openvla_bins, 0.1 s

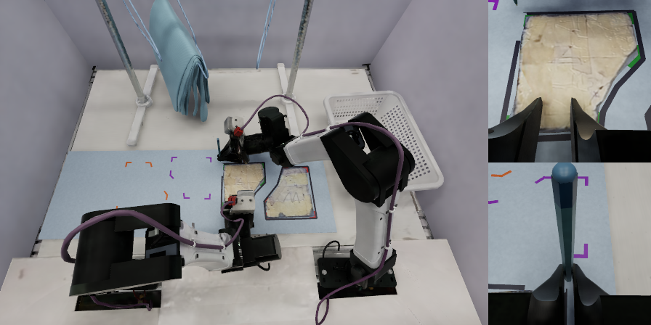R -73 -20 723, -97 16 18, -7 -90 44, 7. L -20 111 692, -5 -76 65, 100 -1 6, 24. Camera 692, 3 -44 -90

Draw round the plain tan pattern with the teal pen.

130 130 127 126 130 127 0 128 128 128 128 128 128 67
